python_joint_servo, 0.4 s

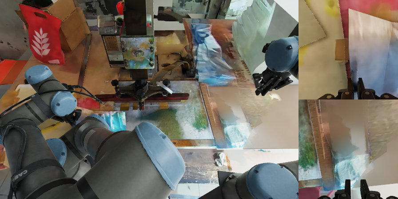R joints -75 -65 -120 -85 91 14, 333 -395 237, 0 0 -100, 1 -100 0, 18. L joints -36 -44 -154 -73 92 40, 201 407 67, 0 0 -100, 24 -97 0, 9. Camera -138 -6 739, 61 8 -79, 12 -99 -1
right.servo_j([-1.310, -1.141, -2.098, -1.492, 1.592, 0.251])
right.gripper.move(0.018)
left.servo_j([-0.631, -0.770, -2.681, -1.276, 1.598, 0.694])
left.gripper.move(0.009)

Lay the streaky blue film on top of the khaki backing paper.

left.servo_j([-0.297, -1.040, -2.604, -1.074, 1.599, 0.923])
left.gripper.move(0.000)
